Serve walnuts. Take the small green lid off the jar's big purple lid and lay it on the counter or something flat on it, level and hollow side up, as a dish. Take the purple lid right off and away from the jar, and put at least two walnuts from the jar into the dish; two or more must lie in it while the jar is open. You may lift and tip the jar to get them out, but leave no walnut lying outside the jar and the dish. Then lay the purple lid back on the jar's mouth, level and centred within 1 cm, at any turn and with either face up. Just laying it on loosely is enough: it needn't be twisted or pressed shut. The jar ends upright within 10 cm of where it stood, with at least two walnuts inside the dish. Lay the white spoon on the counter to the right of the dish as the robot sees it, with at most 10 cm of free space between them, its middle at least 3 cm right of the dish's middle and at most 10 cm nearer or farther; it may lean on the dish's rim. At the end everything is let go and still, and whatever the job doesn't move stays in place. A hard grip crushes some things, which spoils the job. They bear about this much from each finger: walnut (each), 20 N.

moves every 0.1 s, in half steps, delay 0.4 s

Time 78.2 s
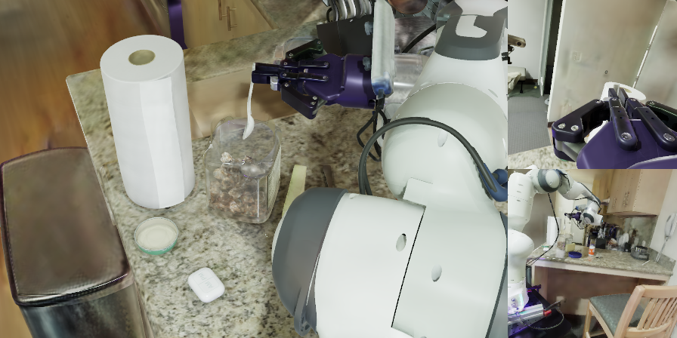C545 R503646447401497514515483597008e533610330

R500442500
R498444496
R498444496
R498446496
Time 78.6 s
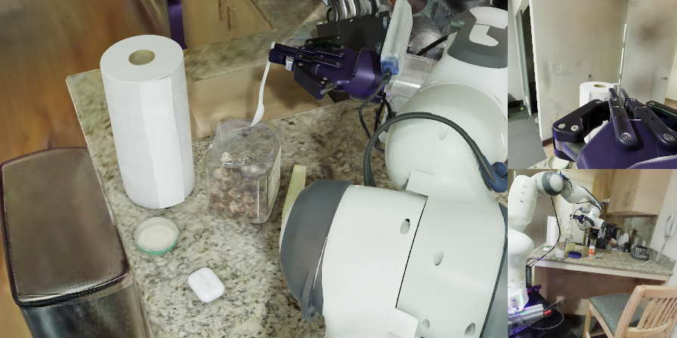C545 R509647458404491527527499596008e534612334

R498452493
R496466489
R496478486
R495490488
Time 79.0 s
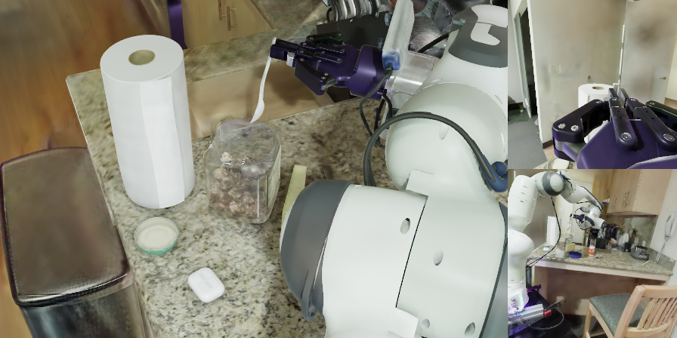C545 R509645459404490528528501596008e534612334

R498500490
R498506493
R499508494
R498506496
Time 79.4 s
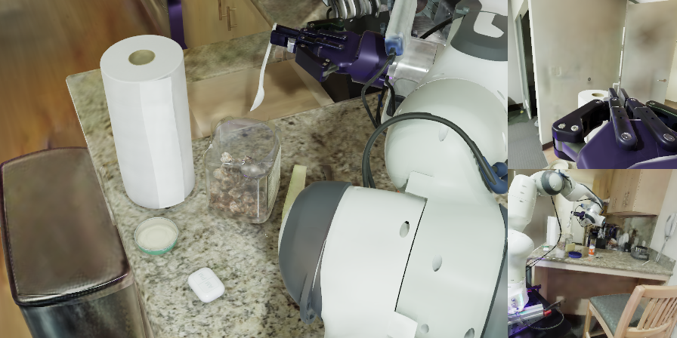C545 R509639459404490527527500596008e534612333

R500504497
hold
hold
hold
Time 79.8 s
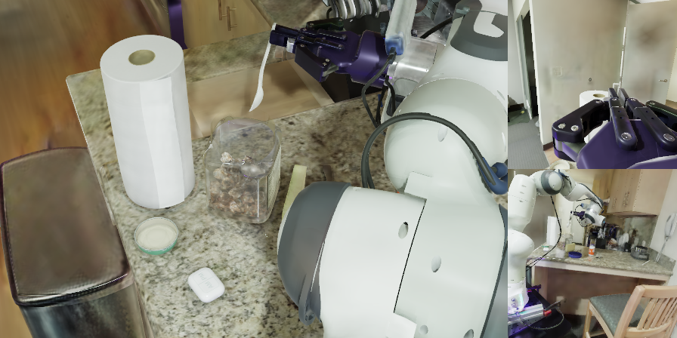C545 R509639458404490527527500596008e534612333

hold
hold
hold
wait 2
R500524500
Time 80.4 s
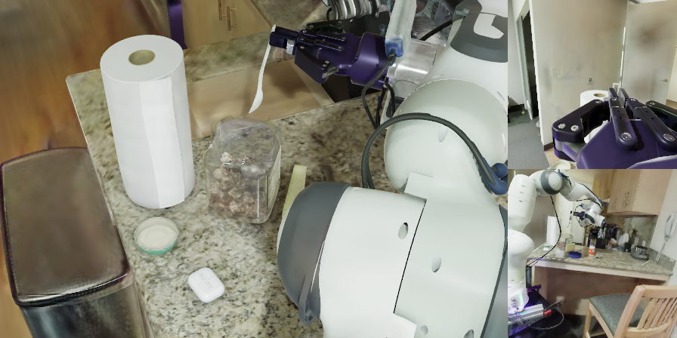C545 R509640458404489527527501596008e534611333

R500546500
R502582501
R502612504
R502634507
R501646508
